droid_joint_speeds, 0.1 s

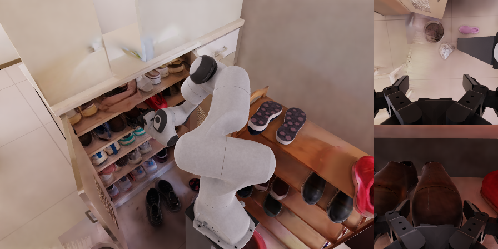R joints -54 79 36 -101 140 125 110, 691 -410 -89, 99 5 -15, 5 -100 0, 84. L joints 0 -40 1 -152 0 113 46, 337 305 314, 1 -1 -100, -100 2 -1, 85. Camera -192 0 862, 49 -45 -75, -68 -74 0

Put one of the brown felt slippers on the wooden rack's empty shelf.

[0.03, -0.05, 0.03, 0.02, 0.11, 0.17, -0.01, 0.06, 0.00, 0.00, 0.00, 0.00, 0.00, 0.00, 0.00, 0.00]
